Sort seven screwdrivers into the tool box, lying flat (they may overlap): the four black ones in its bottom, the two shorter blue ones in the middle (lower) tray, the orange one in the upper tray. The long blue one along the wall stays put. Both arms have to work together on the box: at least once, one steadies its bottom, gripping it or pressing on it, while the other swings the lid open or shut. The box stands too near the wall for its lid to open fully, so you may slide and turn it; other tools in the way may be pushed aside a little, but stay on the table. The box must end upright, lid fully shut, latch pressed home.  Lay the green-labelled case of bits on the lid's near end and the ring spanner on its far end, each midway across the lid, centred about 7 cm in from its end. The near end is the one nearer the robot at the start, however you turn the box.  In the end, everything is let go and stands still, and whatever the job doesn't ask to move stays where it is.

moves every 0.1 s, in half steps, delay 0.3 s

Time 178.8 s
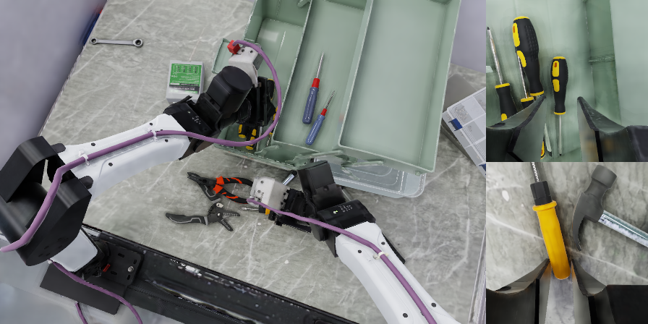C577 R531691262459591511529501596021 L516668323557559557582454466032

R540388492503514501490 L434430500490510484500
R535364509510518503490 L440440498488510477500
R526360527514522504490 L451456488486512471500
R518394521510518503490 L472484476486514477500
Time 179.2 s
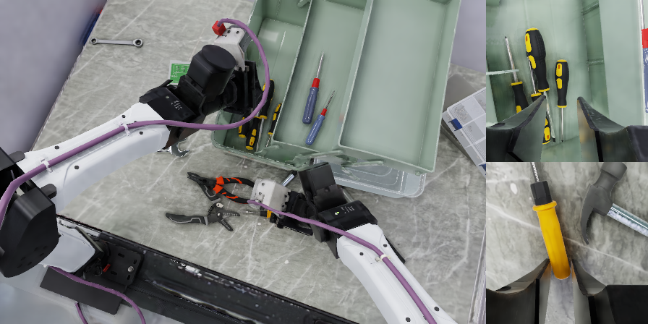C577 R532689259461592509529503596021 L510658326558559556581452467032

R518404515505520502490 L470498470483514476500
R522402514503522501490 L471494472484512472500
R523382522505526502490 L462484475484512467500
R519392523510522503490 L469474483490508472500
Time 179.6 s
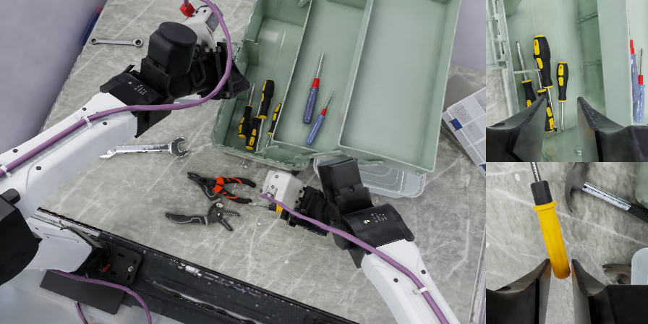C577 R535673261461591516536499593021 L502652328564555553575442469032

R519390519510522505490 L475470483491510469505
R522392509508522504490 L478474480491512467505
R524378515510524503490 L470482476487512462500
R521394516511520502490 L474486481489510470500
